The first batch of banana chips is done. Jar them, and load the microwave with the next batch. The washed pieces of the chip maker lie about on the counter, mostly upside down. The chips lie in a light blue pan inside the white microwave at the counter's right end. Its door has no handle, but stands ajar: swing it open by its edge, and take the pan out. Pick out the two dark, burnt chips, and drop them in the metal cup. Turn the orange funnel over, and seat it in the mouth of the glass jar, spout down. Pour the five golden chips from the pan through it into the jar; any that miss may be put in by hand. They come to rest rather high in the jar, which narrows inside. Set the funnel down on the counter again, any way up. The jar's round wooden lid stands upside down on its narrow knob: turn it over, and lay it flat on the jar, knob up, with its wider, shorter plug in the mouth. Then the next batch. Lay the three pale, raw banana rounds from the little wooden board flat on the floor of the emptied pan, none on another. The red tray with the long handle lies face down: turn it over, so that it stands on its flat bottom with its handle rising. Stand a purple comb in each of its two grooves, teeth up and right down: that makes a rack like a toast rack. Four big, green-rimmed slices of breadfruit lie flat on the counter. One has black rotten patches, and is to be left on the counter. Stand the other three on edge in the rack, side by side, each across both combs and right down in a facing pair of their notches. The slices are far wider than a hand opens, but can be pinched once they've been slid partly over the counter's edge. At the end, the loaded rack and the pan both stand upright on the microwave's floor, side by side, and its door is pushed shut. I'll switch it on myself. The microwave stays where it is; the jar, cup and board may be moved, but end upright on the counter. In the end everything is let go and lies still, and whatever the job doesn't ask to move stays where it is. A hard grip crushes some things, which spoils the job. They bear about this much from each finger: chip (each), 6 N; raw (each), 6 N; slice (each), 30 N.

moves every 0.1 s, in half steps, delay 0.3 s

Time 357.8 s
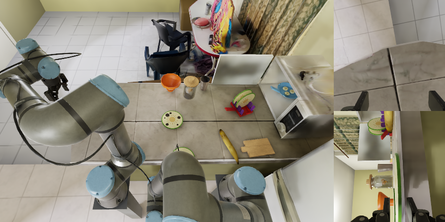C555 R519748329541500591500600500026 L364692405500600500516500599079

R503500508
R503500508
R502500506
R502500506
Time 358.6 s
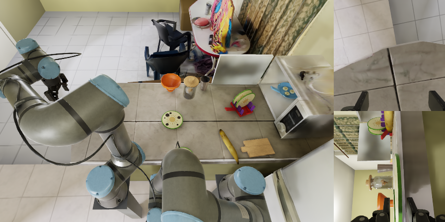C555 R520748331541500591501600500026 L364692405500600500516500599079

R502500506
R502500506
R502500506
R502500506
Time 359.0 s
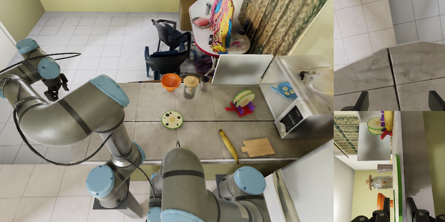C555 R521749332541500591501600500026 L364692405500600500516500599079

R502500503
R501500502
R501500502
hold
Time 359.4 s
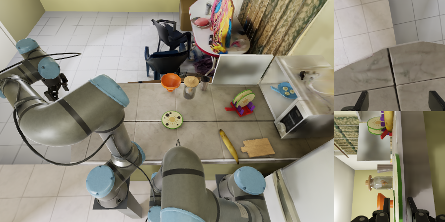C555 R521749333541500591501600500026 L364692405500600500516500599079

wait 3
R501488502489500505484
R501478502480500510484
R501470502472500513484
R501472504474500511500
R502470506472500513500
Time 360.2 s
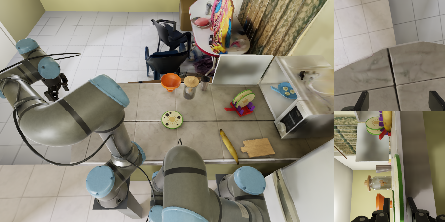C555 R521748334541504591498600496019 L364692405500600500516500599079

R502472506474500511500
R502472506471500511500
R503474508471502511500
R503474510471502511500
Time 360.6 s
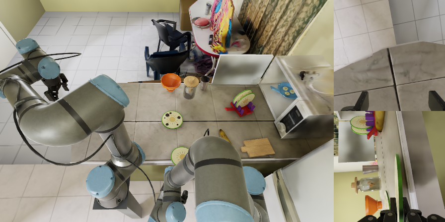C555 R521742334540523589490597479010 L364692405500600500516500599079

R504476512474504511500
R502476513474506511500
R502476513475506513500
R501476514475508513500
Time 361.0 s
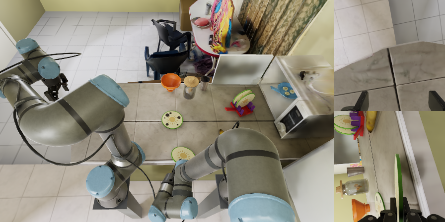C555 R522737336538541583483591462010 L364692405500600500516500599079

R500478517475510513500
R500480517475512513500
R498482521475514513500
R498482521476516515500
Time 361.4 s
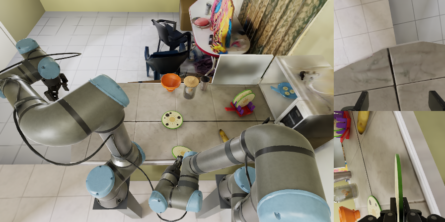C555 R522733339538557573473582449010 L364692405500600500516500599079

R497484520479516512500
R498484518481520514500
R499486523481524514500
R498488521484520512500
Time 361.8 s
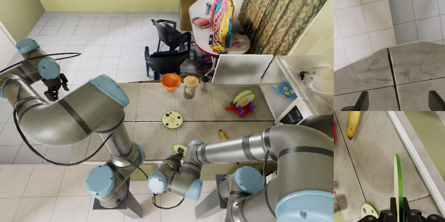C555 R522729342538571559461571441010 L364692405500600500516500599079

R498490521485522511500
R498488521485528513500
R500490517488524511500
R500492517489526513500
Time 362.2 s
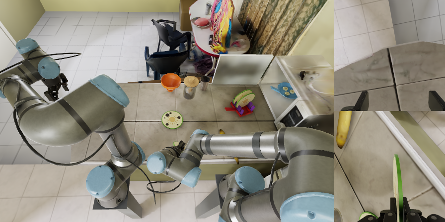C555 R522727346539580546448560439010 L364692405500600500516500599079

R501494519489530513500
R501490526488540518500
R504492522487540517500
R505492521490540517500
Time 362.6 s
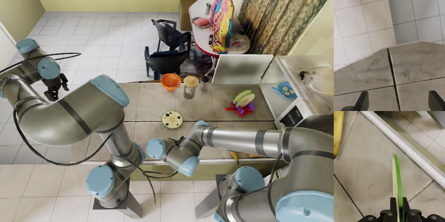C555 R522725349539586533434551445010 L364692405500600500516500599079

R505494521492542516500
R507494520496542515500
R507494520496542515500
R509494516496542515500
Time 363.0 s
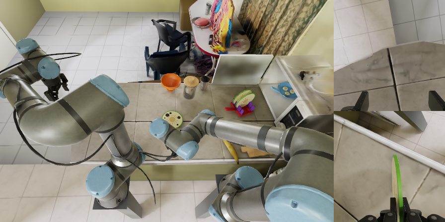C555 R523724354536592517417540461010 L364692405500600500516500599079

R509496513498542514500
R511496512499544513500
R511498512499544513500
R510498510499544513500
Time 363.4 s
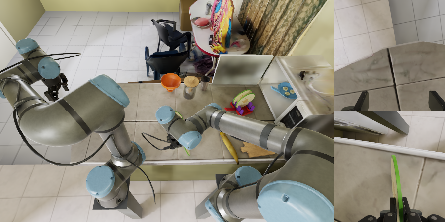C555 R524723357530595505406530485010 L364692405500600500516500599079

R510498510499542513500
R511498505501542512500
R512498503503544510500
R510500500503544508500
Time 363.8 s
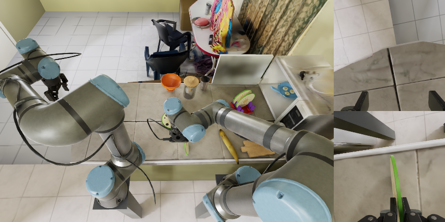C555 R526722359522597498403522512010 L364692405500600500516500599079

R510500500503540508500
R507500500502528506500
R506500501502526506500
R506500501502526506500
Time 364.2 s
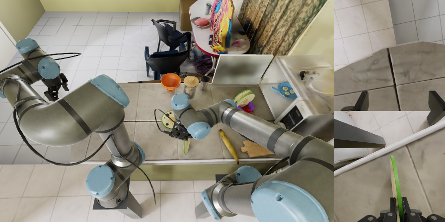C555 R528722360515599495409516538010 L364692405500600500516500599079

R506500501502528506500
R507500500504530505500
R504500499504532505500
R505500496505528504500
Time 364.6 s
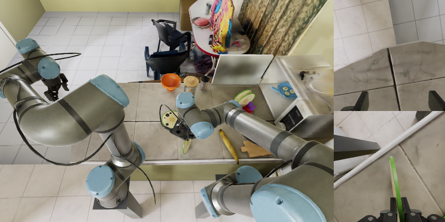C555 R529722360511599494416512552010 L364692405500600500516500599079

R502500496504526502500
R502502496504526502500
R503500498504528505500
R503500498502518503500
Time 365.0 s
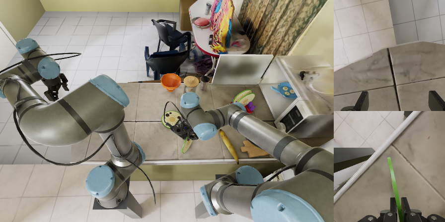C555 R531721360506600495428508569010 L364692405500600500516500599079

R503500498502520503500
R503502498502522503500
R505502496505528504500
R503500498503518500500
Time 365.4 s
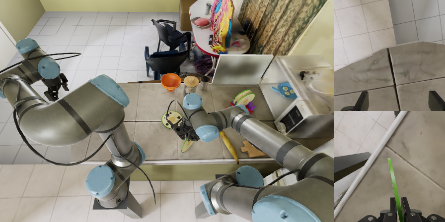C555 R531721360504600496439505579010 L364692405500600500516500599079

R502500496503520500500
R503500498502522503500
R502500496504528505500
R502500499502518503500
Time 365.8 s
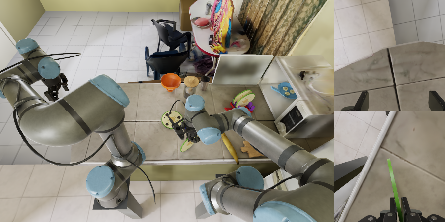C555 R532721359502600498451502587010 L364692405500600500516500599079

R500502500501508502500
R500502500
hold
hold
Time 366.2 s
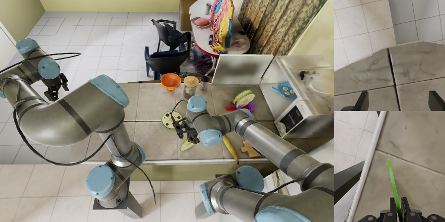C555 R532721359500600500463500593010 L364692405500600500516500599079

hold
R499500498499500498495
R499500498499500498495
R500500500500500500495
hold
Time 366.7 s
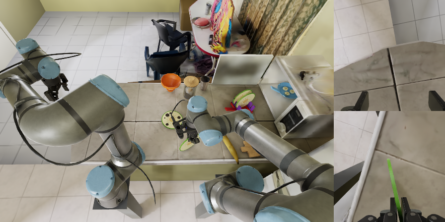C555 R532721359500600500463500593010 L364692405500600500516500599079

hold
hold
R500488500
R500476500
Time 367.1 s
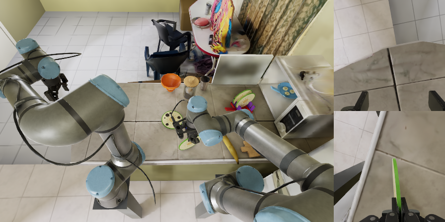C555 R532722359500600500463500593006 L364692405500600500516500599079

R500466500
R500474500
R500486500
R500496500
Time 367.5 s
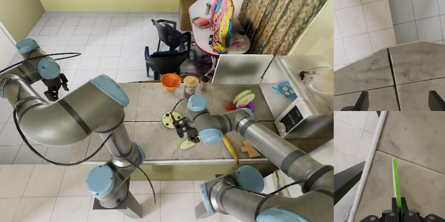C555 R532719359500600500463500593006 L364692405500600500516500599079

hold
hold
R507494517
R526482560
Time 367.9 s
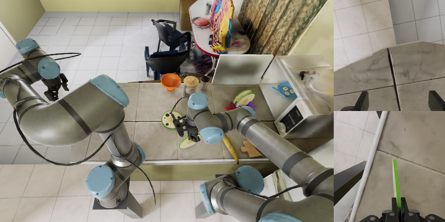C555 R532717359500600500463500593006 L364692405500600500516500599079

R561466619
R605456666
R651450689
R690450689
R716454667
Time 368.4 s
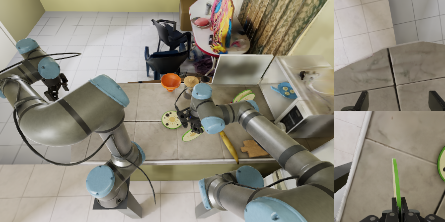C555 R539712372500600500463500593006 L364692405500600500516500599079

R719462633
R690472592
R629484553
R558494520
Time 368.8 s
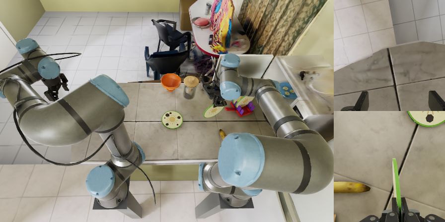C555 R574703405500600500463500593006 L364692405500600500516500599079

R515500504
hold
hold
hold
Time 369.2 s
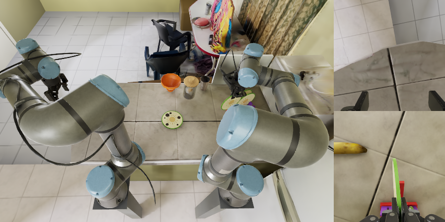C555 R595700415500600500463500593006 L364692405500600500516500599079

R543500518
R640500547
R735500563
R725504545
R623504520
R532502504
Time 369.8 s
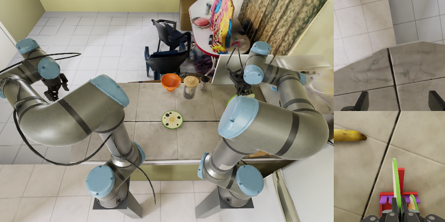C555 R610700420500600500463500593006 L364692405500600500516500599079

hold
hold
hold
R496512501
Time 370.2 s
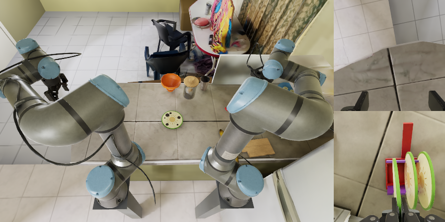C555 R632701424500600500463500593006 L364692405500600500516500599079

R493524500
R492534499
R492532499
R493530500
R493526500
R494522499
